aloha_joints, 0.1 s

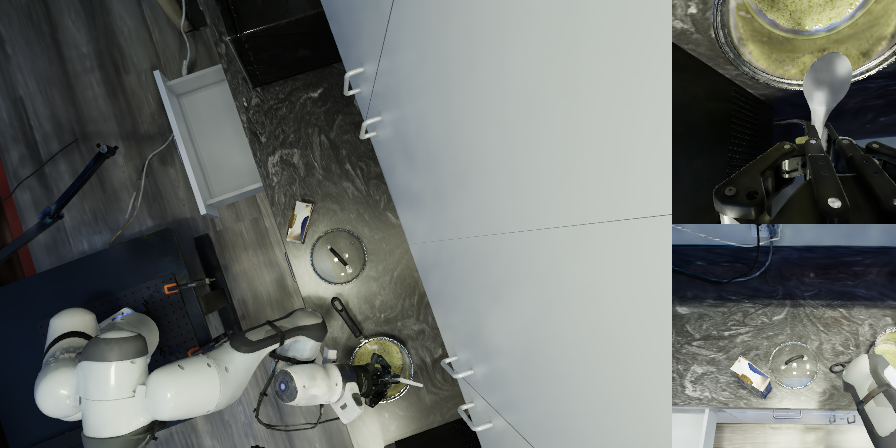R joints -17 26 -4 -117 26 194 -19, 685 -339 178, 66 -40 -64, 51 86 0, 11. Camera 662 19 1404, 2 6 -100, 93 -36 0
[-0.298, 0.450, -0.077, -2.046, 0.457, 3.394, -0.333, 0.12]

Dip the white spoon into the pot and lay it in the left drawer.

[-0.336, 0.469, -0.035, -2.059, 0.439, 3.427, -0.330, 0.00]
